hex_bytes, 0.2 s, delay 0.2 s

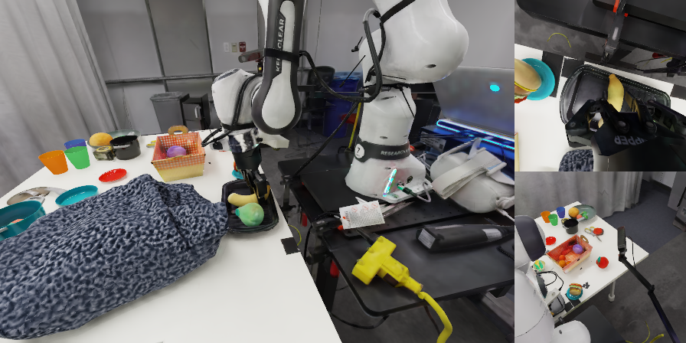R -13 386 555, 17 99 4, 42 -4 -91, 49. Camera 418, -2 48 88, 100 3 0

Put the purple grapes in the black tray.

7FD7F16AC8037F98011AB
